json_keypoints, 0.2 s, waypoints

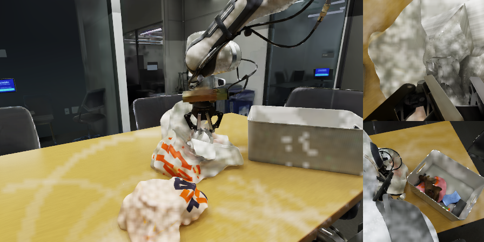R 647 132 97, -4 -6 -100, 58 81 -8, 36. Camera 23 558 360, 85 -45 -26, -47 -88 -1
{"arm": {"points": [652.1, 139.3, 216.3, 631.1, 108.7, 98.7, 663.5, 154.6, 94.5]}}

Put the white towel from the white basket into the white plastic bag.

{"arm": {"points": [652.9, 138.2, 211.5, 642.0, 123.0, 92.5, 653.8, 139.3, 91.1]}}
